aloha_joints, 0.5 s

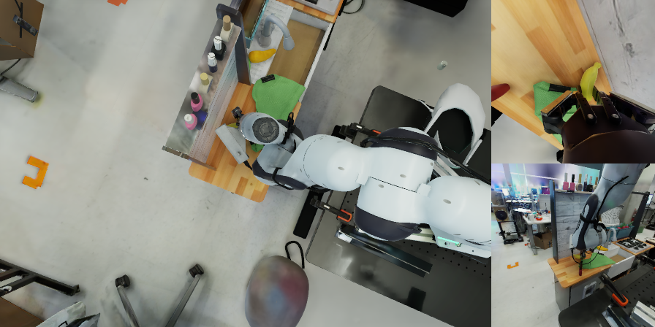R joints 11 73 -10 -89 15 176 113, 683 -19 23, 27 -11 -96, 85 -45 28, 26. Camera 584 162 1259, 2 -5 -100, -91 -42 0
[0.184, 1.272, -0.175, -1.557, 0.254, 3.069, 1.971, 0.31]

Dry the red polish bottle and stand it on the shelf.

[0.185, 1.272, -0.175, -1.560, 0.254, 3.075, 1.971, 0.48]
